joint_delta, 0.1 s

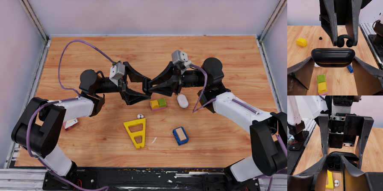R joints 25 86 50 48 -70 9, 267 -5 276, -9 99 6, 100 9 4, 25. L joints -23 95 42 71 66 -18, 284 11 235, 0 -99 13, -100 0 1, 68. Camera -160 -5 943, 50 3 -86, 2 -100 -3

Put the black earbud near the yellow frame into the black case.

R502515480509507499475 L500500500500500500459
